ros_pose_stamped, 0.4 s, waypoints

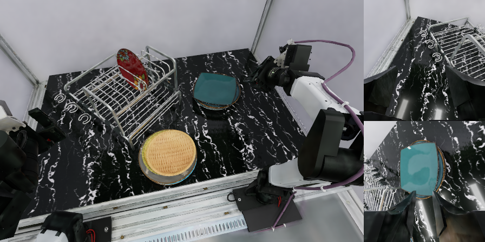R 372 -366 180, 82 8 -57, -32 -75 -57, 27. L 230 324 281, 95 26 -15, 28 -95 10, 87. Camera -120 2 716, 56 -11 -82, -20 -98 0
right_pose: {position: {x: 0.3725, y: -0.3661, z: 0.1798}, orientation: {x: -0.836, y: 0.291, z: -0.423, w: 0.194}}
right_gripper: {position: 0.0270}
left_pose: {position: {x: 0.2301, y: 0.3242, z: 0.2814}, orientation: {x: -0.746, y: -0.140, z: -0.648, w: 0.055}}
left_gripper: {position: 0.0868}

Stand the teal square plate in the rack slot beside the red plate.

right_pose: {position: {x: 0.3955, y: -0.3823, z: 0.1318}, orientation: {x: -0.829, y: 0.308, z: -0.395, w: 0.248}}
right_gripper: {position: 0.0268}
left_pose: {position: {x: 0.2301, y: 0.3243, z: 0.2817}, orientation: {x: -0.746, y: -0.140, z: -0.649, w: 0.055}}
